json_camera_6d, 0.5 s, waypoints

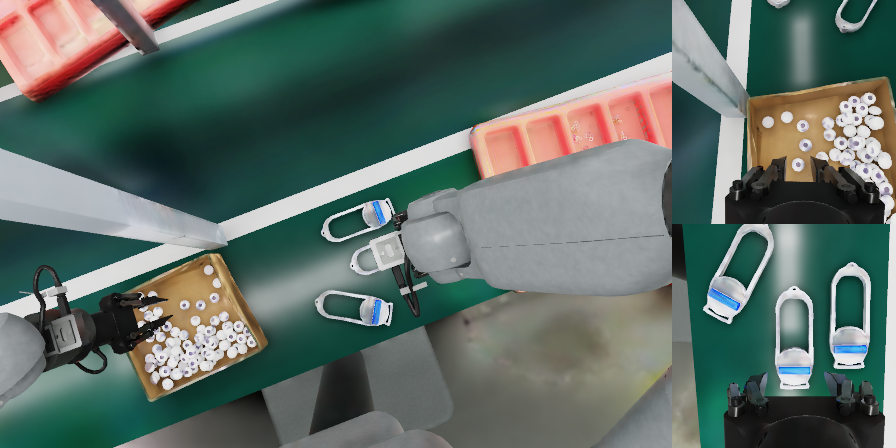R 129 40 778, 3 10 99, -35 -93 11, 68. L -301 150 759, 34 -3 94, 35 93 -10, 29. Camera 871, -2 -10 -99
{"right": {"position": [0.129, 0.040, 0.778], "rotation": [-0.934, 0.356, -0.011, -0.355, -0.929, 0.108], "gripper": 0.068}, "left": {"position": [-0.301, 0.150, 0.759], "rotation": [0.871, -0.365, -0.329, 0.353, 0.931, -0.097], "gripper": 0.029}}

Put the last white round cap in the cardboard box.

{"done": true}
